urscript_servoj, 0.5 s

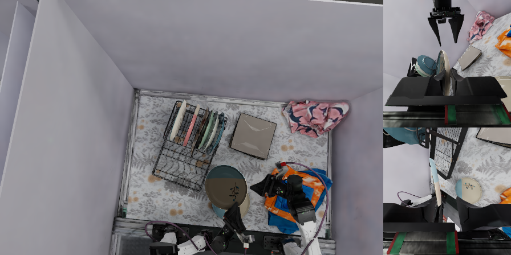R joints 18 91 98 -57 -36 35, 309 -77 296, 31 72 -63, 10 -68 -73, 55. L joints -79 81 31 66 -47 67, 210 -6 262, 85 -49 20, -15 -58 -80, 12. Camera 364 219 1533, 15 2 -99, 10 -100 0
servoj([0.3166, 1.5831, 1.7036, -0.9956, -0.6358, 0.6099]) # right
rq_move(103) # right
servoj([-1.3827, 1.4097, 0.5492, 1.1465, -0.8241, 1.1707]) # left
rq_move(221) # left

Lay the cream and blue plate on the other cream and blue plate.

servoj([0.4394, 1.5553, 1.5896, -0.8037, -0.5626, 0.7322]) # right
rq_move(102) # right
rq_move(255) # left
